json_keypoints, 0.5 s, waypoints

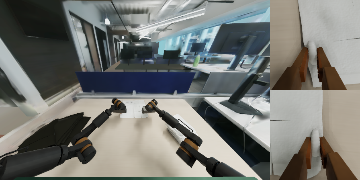R 668 -134 23, 47 8 -88, 14 -99 -1, 9. L 667 154 22, 43 -4 -90, -7 -100 1, 10. Base. Camera 50 2 637, 88 0 -47, 0 -100 0
{"right": {"points": [611.3, -143.1, 128.4, 666.2, -119.3, 23.4, 670.3, -147.9, 23.0]}, "left": {"points": [615.8, 158.5, 129.8, 666.3, 138.9, 21.7, 668.5, 168.4, 21.4]}, "base": [0.0, 0.0, 0.000]}

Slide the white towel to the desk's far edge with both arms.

{"right": {"points": [610.7, -145.4, 128.3, 663.6, -112.4, 22.8, 670.6, -161.6, 22.7]}, "left": {"points": [609.0, 164.1, 143.9, 657.1, 134.7, 34.6, 660.7, 187.7, 34.9]}, "base": [-0.2, 0.2, 0.000]}
